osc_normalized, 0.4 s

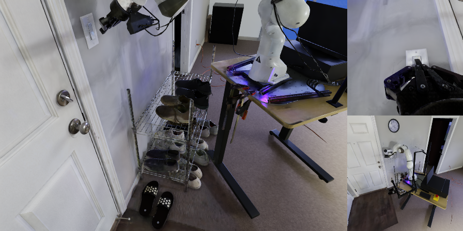R 780 -131 342, 54 -57 -62, 73 68 2, 0. Camera 827 752 570, -29 -73 -62, -93 37 0

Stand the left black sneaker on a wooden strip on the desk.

[-0.296, -0.110, -0.147, 0.105, 0.105, 0.025, 0.65]
